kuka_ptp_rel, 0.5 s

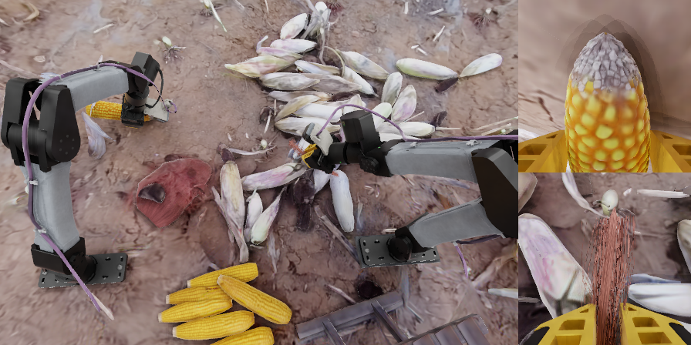R joints 26 87 30 9 -24 -25, 273 -187 310, 36 64 -68, 87 -49 -1, 11. L joints -17 132 98 -48 -28 77, 468 336 272, 26 40 -88, -97 8 -25, 48. Camera -81 -1 991, 41 -6 -91, -7 -100 4

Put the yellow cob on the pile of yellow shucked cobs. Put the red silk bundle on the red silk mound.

R: PTP_REL {A1 2.00, A2 -5.43, A3 5.37, A4 -9.86, A5 1.29, A6 1.54}
R: GRIP(8.1)
L: PTP_REL {A1 -4.33, A2 -9.17, A3 1.86, A4 -9.49, A5 -1.72, A6 -3.88}
L: GRIP(5.4)
